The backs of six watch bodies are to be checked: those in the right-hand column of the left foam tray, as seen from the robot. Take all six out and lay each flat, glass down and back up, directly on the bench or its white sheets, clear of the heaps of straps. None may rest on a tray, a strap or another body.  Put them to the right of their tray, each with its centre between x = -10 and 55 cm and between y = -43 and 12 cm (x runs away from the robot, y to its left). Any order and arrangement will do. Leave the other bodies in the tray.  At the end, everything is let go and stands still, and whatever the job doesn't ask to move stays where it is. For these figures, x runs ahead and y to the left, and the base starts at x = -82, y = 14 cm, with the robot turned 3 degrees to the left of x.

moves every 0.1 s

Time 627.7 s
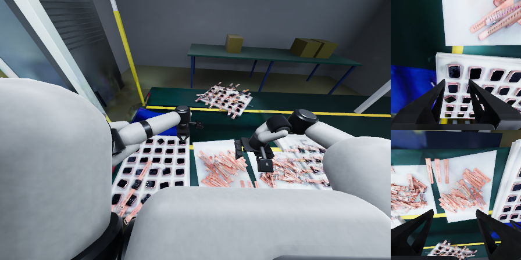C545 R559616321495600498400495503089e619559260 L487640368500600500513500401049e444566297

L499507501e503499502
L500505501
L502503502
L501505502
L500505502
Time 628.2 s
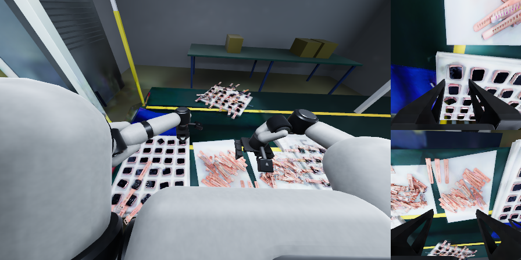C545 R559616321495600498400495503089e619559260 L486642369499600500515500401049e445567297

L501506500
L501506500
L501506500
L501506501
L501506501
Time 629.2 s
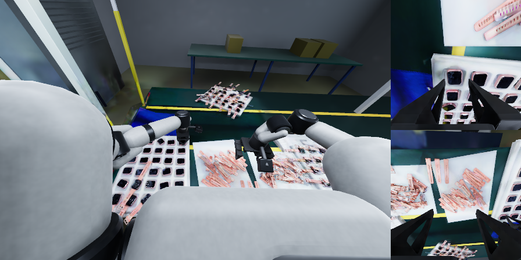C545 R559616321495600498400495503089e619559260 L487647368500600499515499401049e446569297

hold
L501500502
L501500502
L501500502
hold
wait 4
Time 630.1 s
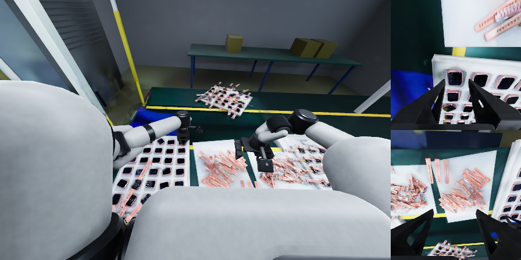C545 R559616321495600498400495503089e619560260 L487647369500600500515500401049e447569297

R498499504500500502469 L498503502
R496499508500500503469 L497507503
R494500510501501506481 L497509502499499500500
R495502510501502508500e501491504 L499508500
R495503510501502511500e502489502 L501506500
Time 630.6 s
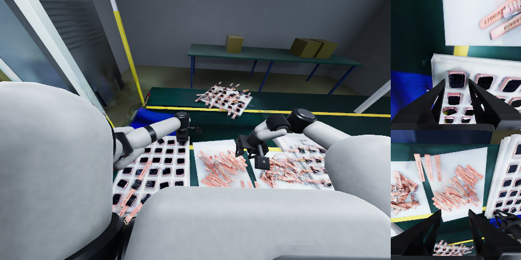C545 R555616324484599499401484504057e618561261 L486651369500600499515499401049e448570297

R500504511501502510500 L501505500
R499504511502502511500 L500504500500499500489
R497505509502502512500 L500502500500499500489
R495507508501502513500 L500503499500500500494
R495506509501502512500 L500502499
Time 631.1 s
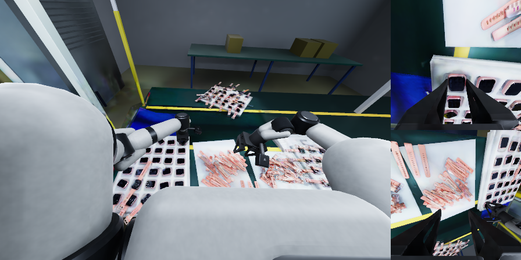C545 R554617328466594503406466505057e618563260 L486652370500600499516499401038e449571297

R495505509501502512500 L500503500
R495505509501502513500 L499504500
R496506510501502513500 L500503500
R495506509501502513500 L500503499
R494504509501502513500 L499503498500500500487
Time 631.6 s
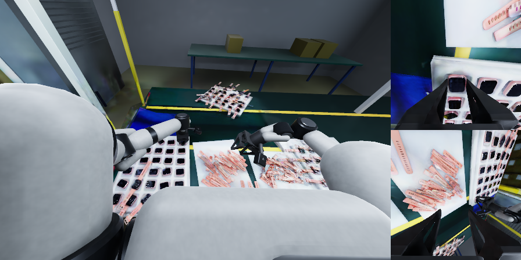C545 R550619333445583507417445506057e613574259 L486653370500600500516500401037e449571297

R494504509501502513500 L499503498500500500487
R494505509501502513500 L500503497499500500490
R494505509501502513500 L500502497499500500490
R494505509501503513500 L499497497499500500490
R495504510502503513500 L499491498
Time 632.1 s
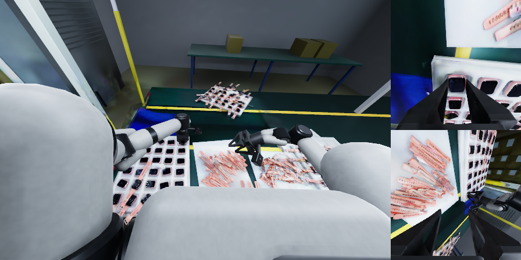C545 R548620337430571511430429506057e607583259 L486653370500600500516500401036e449572297

R494504509501502512500 L500486499500500496490
R494505508501502512500e488511504 L503482499501500492490
R496503506501501508500e494504503 L501485501501500493490
R497503504500501507500 L502488499500500492490
R496503505500501508500 L507487496500501488490
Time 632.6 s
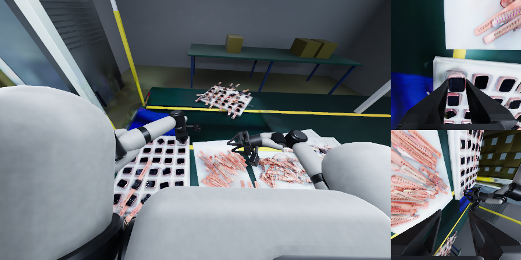C545 R546622340419558514443418506057e601589260 L487648369510599500515498401036e444571295

R495503506501501509500 L508485497501502487490
R497502506501501509500 L506487497502501488490
R495502506501501509500e495503504 L508489495501501488490
R495503506500502509500e497500504 L511488494501501487490
R499502504500501504500 L506491497501501492490
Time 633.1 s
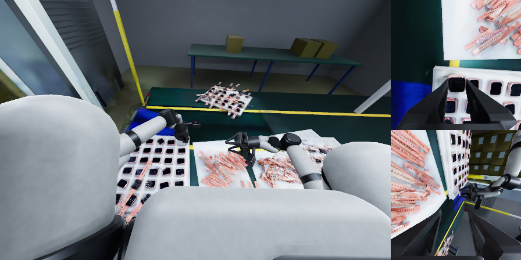C545 R543623343411544516457410505057e595594262 L492642367534594501513497401036e437574289

R500503504500501504500 L506491497501501492490
R498501505501501507500 L511489496501501490490
R496502506501501508500e495501505 L512488495502501488490
R495501504500501506500e505495503 L509491496501501491490
R499502504500501505500 L508492495501501492490
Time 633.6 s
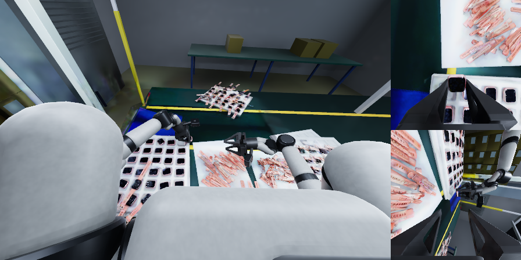C545 R541623345408534518466406504057e592595264 L497639364549587502511496401036e435578284

R500503505500501506500 L511490496501502490490
R497503506500501507500e499498505 L513488495502502488490
R496501504500501506500e505494504 L510492496501501491490
R499502504501501505500 L510492495501501491490
R500504505501501506500 L512490495501501490490
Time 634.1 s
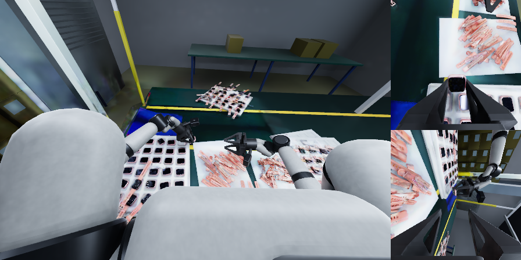C545 R541624347405523519477403503057e591595265 L502636362563577502508495400036e434581280

R497504505500501507500 L514489495502501489490
R495502504500501506500e494508503 L511491495501501491490
R495501504501501507500 L511491495501502490490
R497505504501501507500 L512492496502502489490
R496506504501501508500 L513496494501502488490
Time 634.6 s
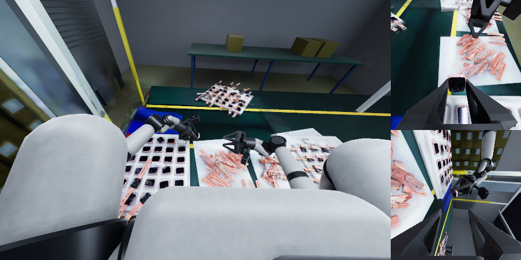C546 R540618349403513521487401502057e590594266 L510625360577564503507496400036e435582276

R496505504500501506500 L510500493500502491490
R496505504500501506500e482518503 L509498494501502491490
R496504503500500505500 L511493494501502489490
R493503504500500506500 L513491494501502489490
R494506501500500505500e499512502 L512494494502502491490
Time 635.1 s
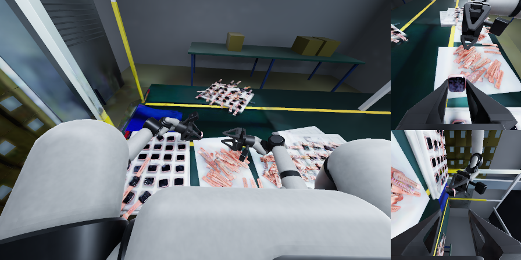C546 R536615351402504522496400500057e582599269 L511622357586551503505496400036e433587272

R495504502500500504500 L511494494501502491490e506518494
R496505501 L510493496501502490490
R496504501500500502500 L511494495501502490490
R496503501 L511494496501502491490
R497503502e497502500 L506496498500501493490
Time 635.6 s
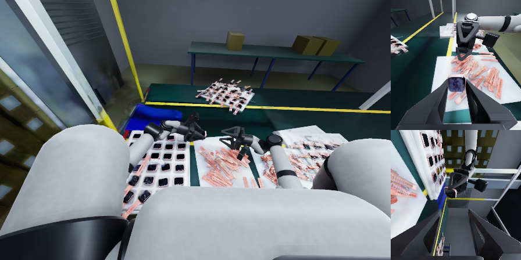C546 R534612352403502523498400499057e580598269 L517617355593537501502497400036e436590270

R496504500 L506495498500501493490
R496504500 L506494498501502492490
R495503500 L506495497501502492490
R495503499e506498498 L505496497500501493490
R495503499e509497498 L505496498500501493490
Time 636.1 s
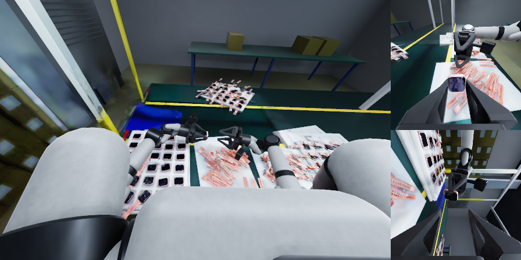C546 R532612352403501523499400499057e579598269 L519616354596527500501498400036e439593268

R497503499 L505496498501502493490
R498503500 L505495498501502492490
R496502500 L506495498501502491490
R494502500e508496499 L506495498501502490490
R494502500e509496499 L506495498501502490490
